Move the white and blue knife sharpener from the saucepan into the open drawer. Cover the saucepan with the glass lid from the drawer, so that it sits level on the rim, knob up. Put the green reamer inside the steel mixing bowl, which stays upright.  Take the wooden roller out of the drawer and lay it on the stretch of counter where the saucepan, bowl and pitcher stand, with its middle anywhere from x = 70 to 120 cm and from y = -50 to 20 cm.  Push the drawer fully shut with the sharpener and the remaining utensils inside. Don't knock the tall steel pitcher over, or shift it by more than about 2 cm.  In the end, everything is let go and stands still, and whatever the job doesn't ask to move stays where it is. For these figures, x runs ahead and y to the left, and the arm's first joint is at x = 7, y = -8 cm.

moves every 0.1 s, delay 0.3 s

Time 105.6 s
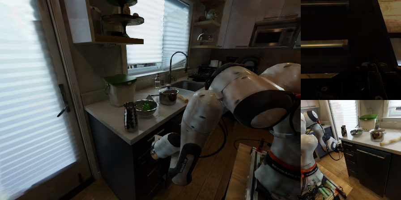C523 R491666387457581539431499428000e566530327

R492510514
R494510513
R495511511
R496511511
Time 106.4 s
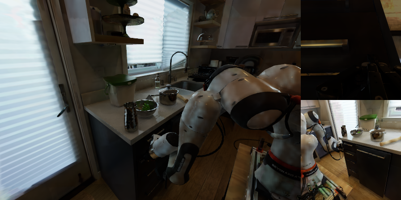C523 R489666389456581540431499427000e565532328

R500504501
hold
hold
hold
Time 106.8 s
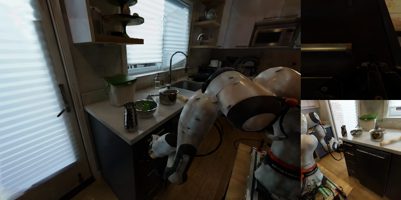C523 R489669391457581541432500427000e564534329

hold
hold
hold
hold
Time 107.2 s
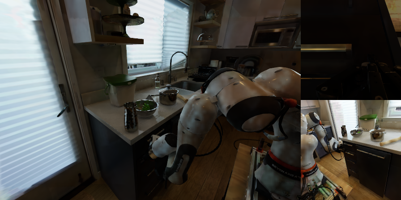C523 R489669391457581540432501426000e564534329

R508493492499501500514
R517486485498501499506
R531470475495501496540
R544454466492501492536
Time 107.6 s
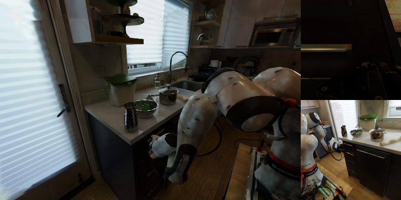C523 R489669391457581540432501426007e564532329

R555444459489500489540
R550453462490500489540
R554452461489500488540
R547468469492499490540
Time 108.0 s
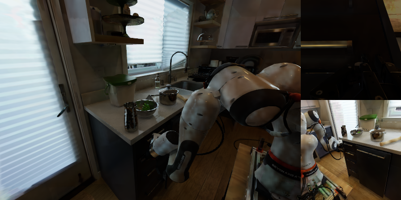C523 R492662388459583538432500427029e568525329

R540480475494499492540
R533490480496499495530
R527497485498499496521
R524500486498499496510
